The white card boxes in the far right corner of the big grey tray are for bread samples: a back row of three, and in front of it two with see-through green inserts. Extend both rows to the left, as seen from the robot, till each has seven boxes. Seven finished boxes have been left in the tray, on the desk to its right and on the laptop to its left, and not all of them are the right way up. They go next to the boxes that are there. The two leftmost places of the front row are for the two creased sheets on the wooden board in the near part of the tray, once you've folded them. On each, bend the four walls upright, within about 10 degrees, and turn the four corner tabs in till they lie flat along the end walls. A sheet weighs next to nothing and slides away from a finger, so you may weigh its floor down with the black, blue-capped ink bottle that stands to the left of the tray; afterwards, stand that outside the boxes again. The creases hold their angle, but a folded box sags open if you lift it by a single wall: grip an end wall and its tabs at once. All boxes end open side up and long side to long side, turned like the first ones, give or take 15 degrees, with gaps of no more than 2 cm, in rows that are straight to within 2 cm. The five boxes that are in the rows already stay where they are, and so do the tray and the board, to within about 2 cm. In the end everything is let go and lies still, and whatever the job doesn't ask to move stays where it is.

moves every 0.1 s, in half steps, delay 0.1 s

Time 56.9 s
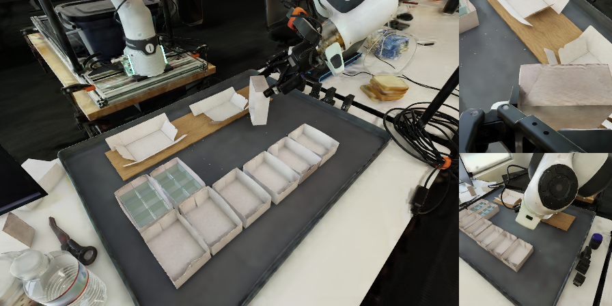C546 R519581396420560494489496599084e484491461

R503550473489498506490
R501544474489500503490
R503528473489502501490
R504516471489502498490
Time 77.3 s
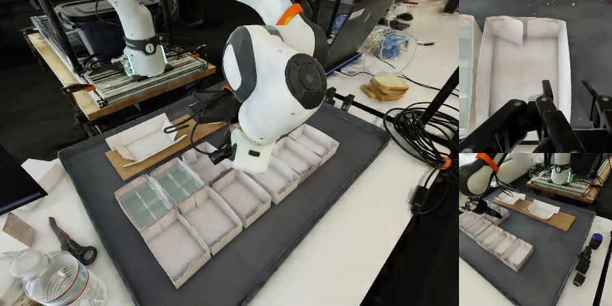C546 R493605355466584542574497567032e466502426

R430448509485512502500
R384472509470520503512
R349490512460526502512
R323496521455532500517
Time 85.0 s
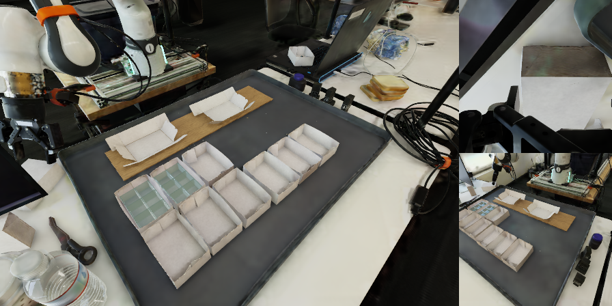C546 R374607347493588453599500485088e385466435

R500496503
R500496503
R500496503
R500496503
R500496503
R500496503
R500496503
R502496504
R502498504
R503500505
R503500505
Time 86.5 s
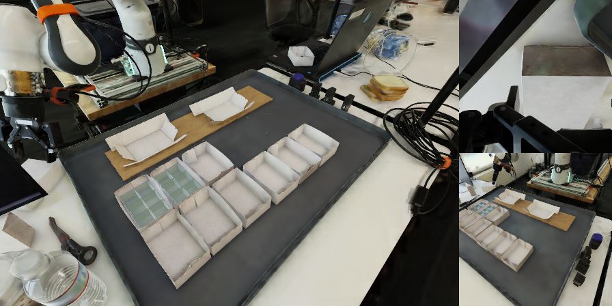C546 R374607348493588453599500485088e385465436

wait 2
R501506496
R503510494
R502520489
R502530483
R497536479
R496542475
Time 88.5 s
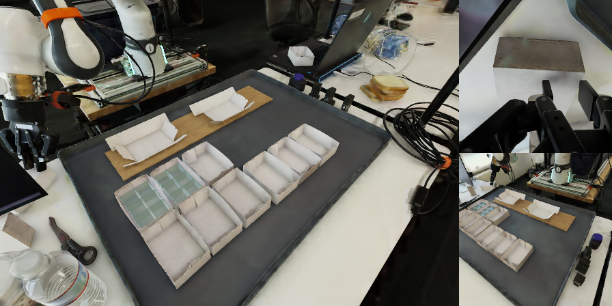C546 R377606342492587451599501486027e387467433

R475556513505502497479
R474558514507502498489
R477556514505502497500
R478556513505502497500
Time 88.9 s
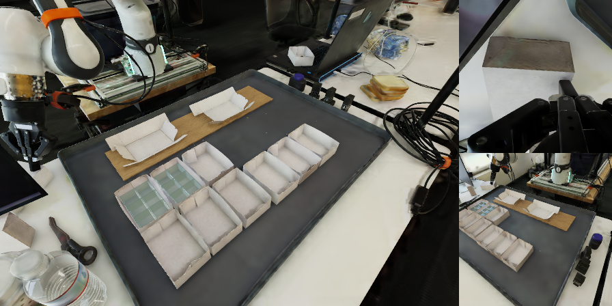C546 R376606342492587451599501486000e387466433

R481556512505502497500
R481556512505502497500
R481556512505502497500
R481556512505502497500
R481556512505502497500
R481542512505502497500
R481528512505502497500
R481504512505502497500
R481480512505502497500
R481478512505502497500
R486478509
R492488509
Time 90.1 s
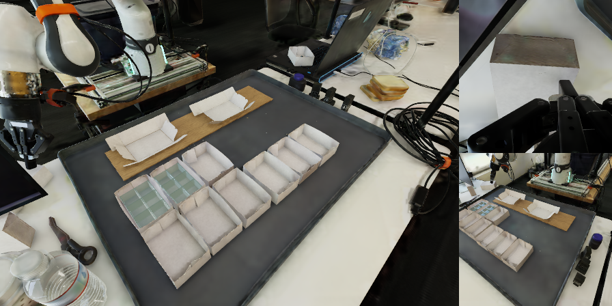C546 R374604343492588452599501486000e388465435

R496498510
R496504510
R496506507
R495504506
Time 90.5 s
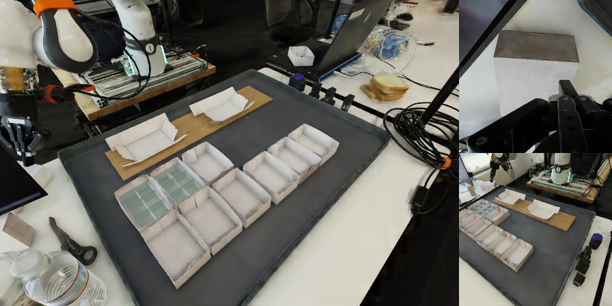C546 R374603343492588453599501486000e389463436

R495504503
R496502502
hold
hold
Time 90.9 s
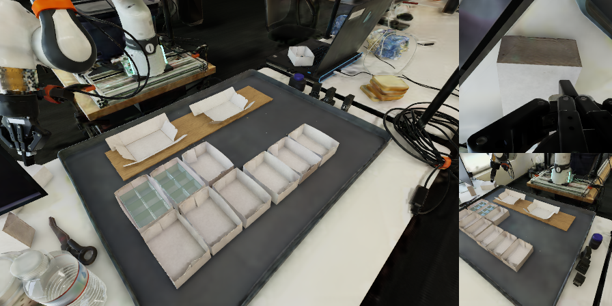C546 R373604344493588454599500484000e388463436

hold
hold
hold
hold
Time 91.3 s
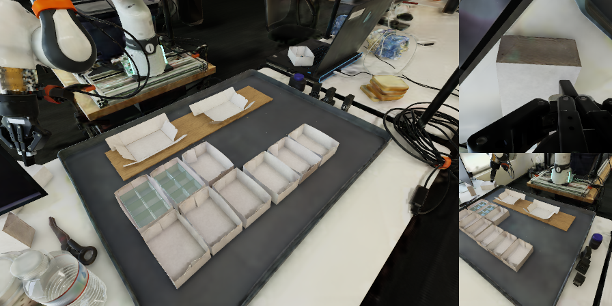C546 R374603344493588453599500485000e388463437

hold
R497500503500502500540
R495502506497502500540
R489502512493504502540
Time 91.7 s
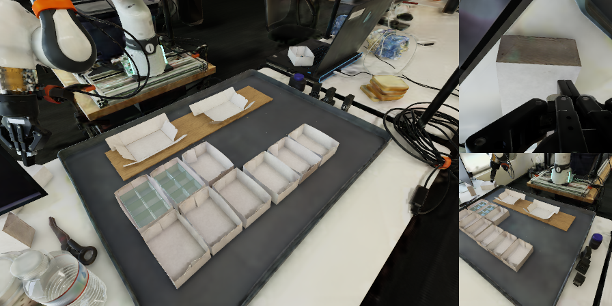C546 R374603344493588453599500485008e388463437

R487504518490504502540
R486506522487506502540
R488508522486506504540
R490512520483508504540
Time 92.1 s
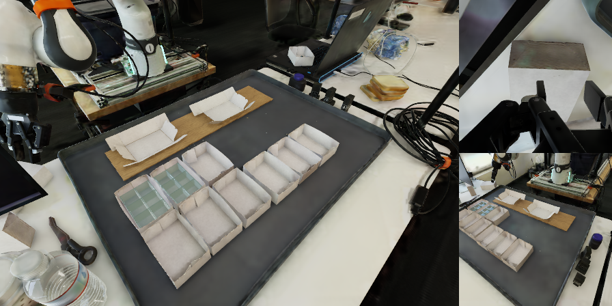C546 R371603347492587452599500483048e385463438

R491514516483508504535
R495514512485506502525
R496512507486504501515
R499510501489504501506
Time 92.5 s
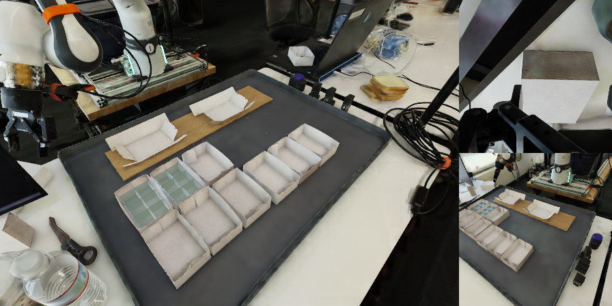C546 R369604351489584447598501480085e382465438

R501506496492504500500
R504504493492502500500
R507502490493502499500
R505504491494502500500
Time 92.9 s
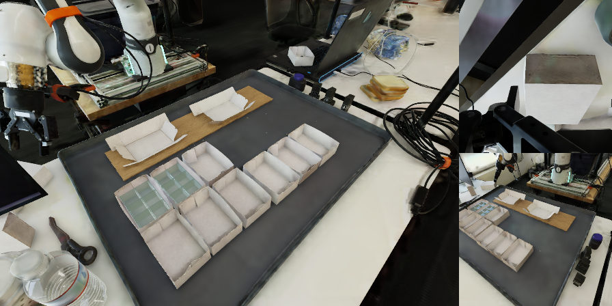C546 R368605352488584446598500479088e380466438

R502504491494502500500
R501506493
R500506494
R497504497
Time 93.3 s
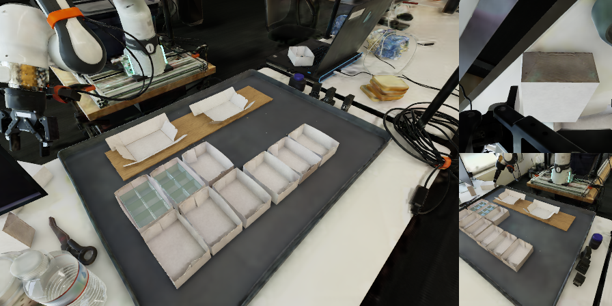C546 R369605351488582445598500479088e379467438

R497500497
R496498496
R497496495
R498498496
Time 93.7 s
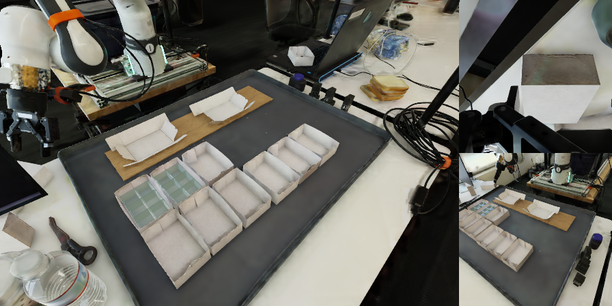C546 R369605351488582444598499478088e378468437

hold
hold
hold
hold
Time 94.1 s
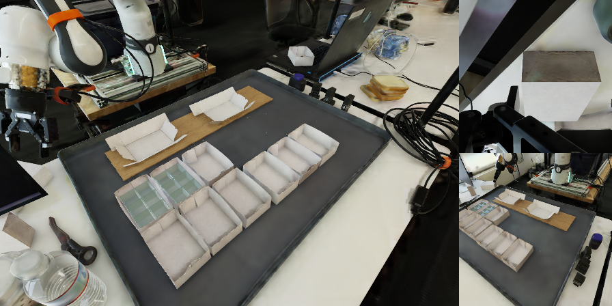C546 R369605350488582444598500478088e378468437

R499506499
R498512496
R498512493
R497516492
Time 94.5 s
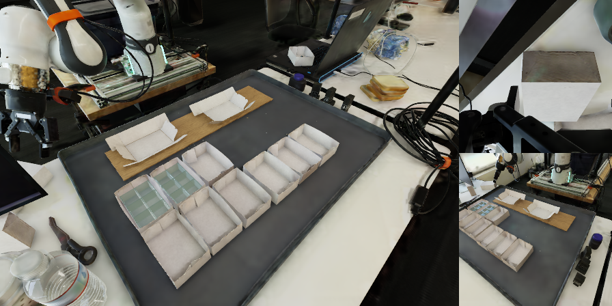C546 R369605350488582444598500479088e378468437

R497518489
R497520489
R497520489
R497522489
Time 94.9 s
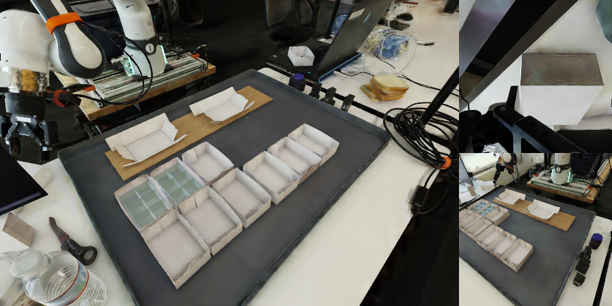C546 R369607349489582444598499479088e377470436

R497520489
R495520488
R495520488
R495520488
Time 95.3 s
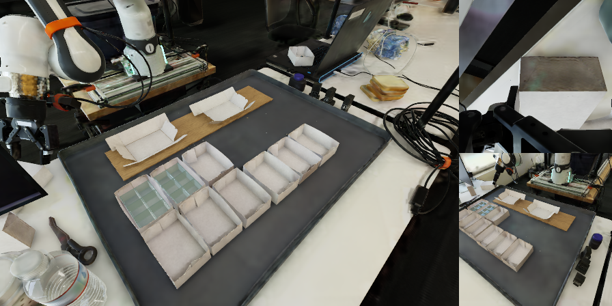C546 R369609348489582444598499479088e376472434

R495520488
R495520488
R494520489
R494518489
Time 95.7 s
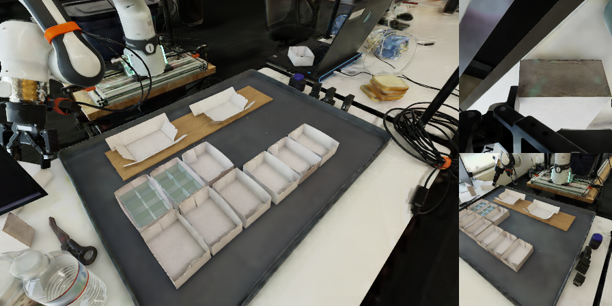C546 R368612346489582444598499479088e375474433

R494518489e514514475
R494514492e516510479
R498510493
R503504494
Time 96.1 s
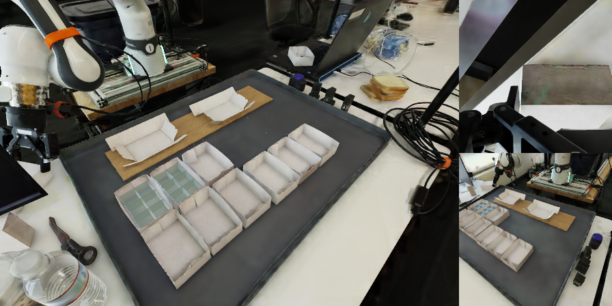C546 R367614345488583445598500479088e375476431

R503500494
R501500496
hold
hold
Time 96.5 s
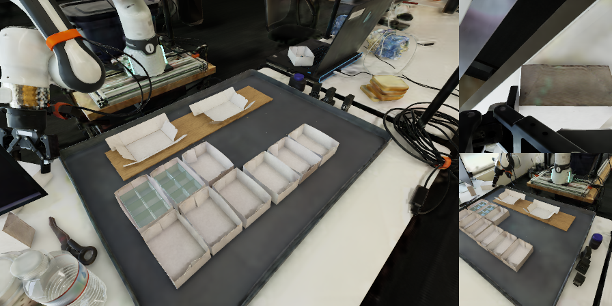C546 R367614345488583445598500479088e376476430

hold
hold
hold
hold
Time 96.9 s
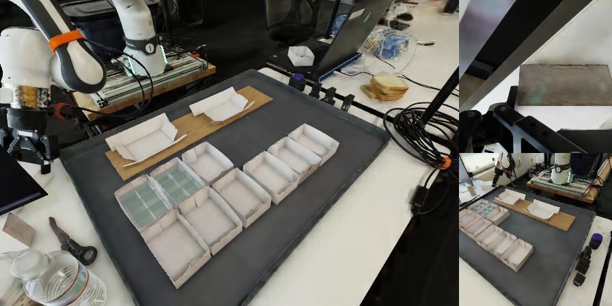C546 R368614344488582444598500479088e377476430

hold
hold
R500500500500498500460
R500500500500498500460
R499500501500500500460
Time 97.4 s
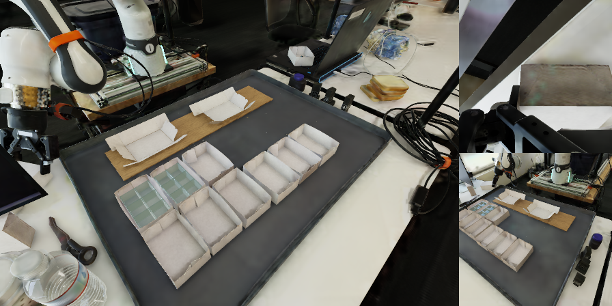C546 R368614344488582444598500479085e377476429

R499500501500500500460
R499500501500500500460
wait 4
R499486501
R499472501
R500448500
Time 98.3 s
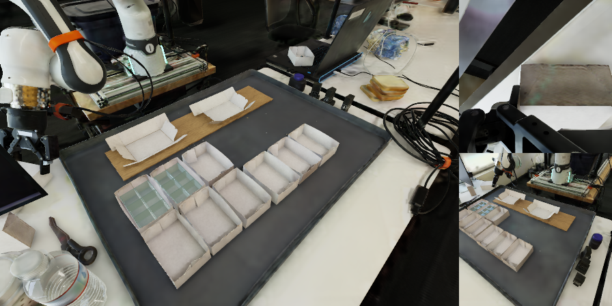C546 R367614344488582444598500479084e377476430

R501426501
R506432505
R509448514
R511470521505500497490
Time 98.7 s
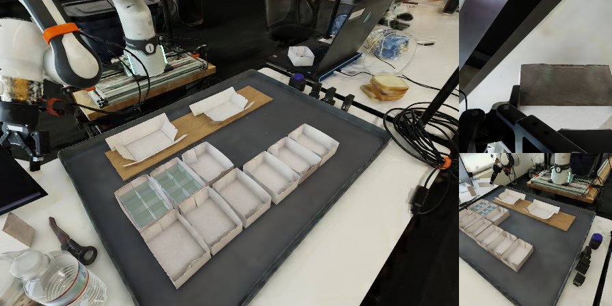C546 R366607342487580442598501479084e378473432

R513484522507500495490
R512492519507500495490
R511492518507498498490
R511492515507498498490
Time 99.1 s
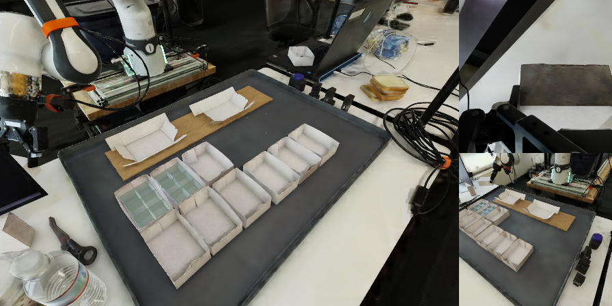C546 R366605343487580442598500479084e379470434

R508490512
R506490508
R502492507
R500498503
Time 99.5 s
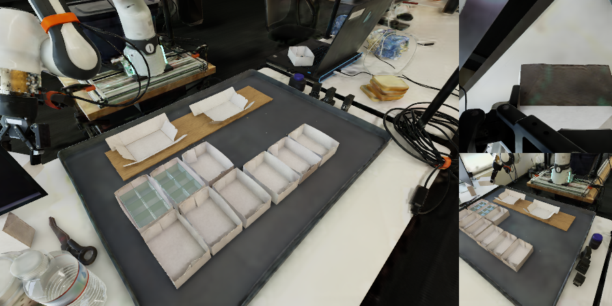C546 R368604344488582444598500480084e380468435

hold
R499504499
R500504497
R500504497
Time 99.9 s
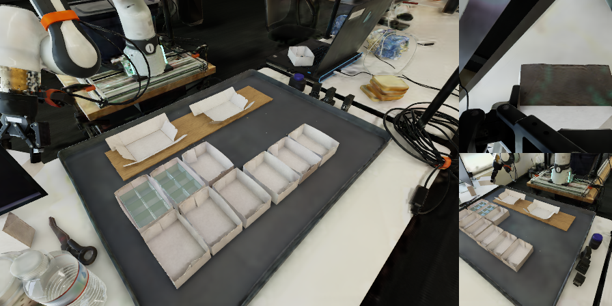C546 R368604345488582444598500479084e381467436

R500504497
R500504497
R500504497
R500504497
R500504497
R500504497
R500504497
R498502496
R498502496
R498500496
R498500496
R497500495
R498500496
R498500496
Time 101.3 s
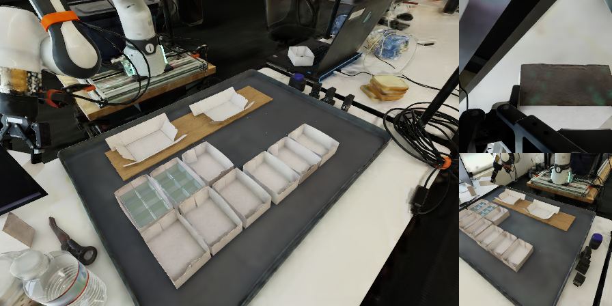C546 R368604345488582444598500479084e381468436

hold
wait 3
R500484500
R500470500
R500428500
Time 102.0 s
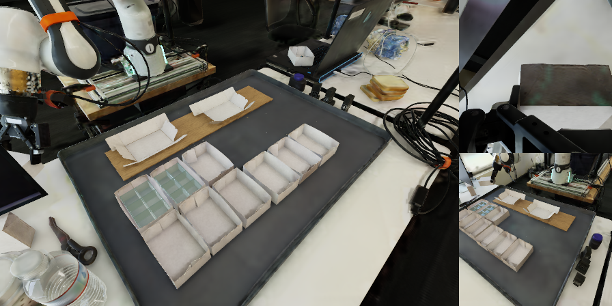C546 R368604344488582444598500480084e381467436

R499390504
R506366514504502498490
R514356526508502497490
R549386547521504495490
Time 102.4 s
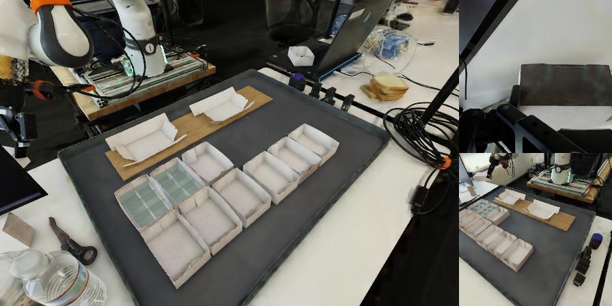C546 R368592340488580442598500481084e385462441

R574420561529504494490
R570452560527504494490
R592466556528504493490
R579478555525506493490
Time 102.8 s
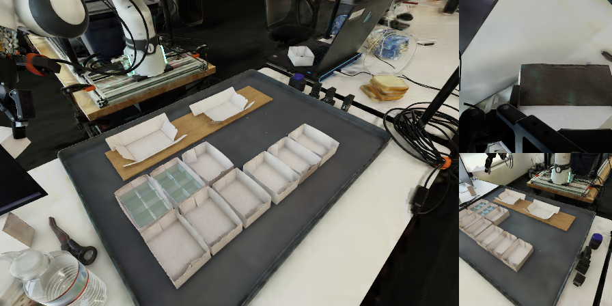C546 R376581343491586450598500482084e400452451

R606486565536506492490
R634488575546508490490
R659482581553508489490
R667476577555508490490
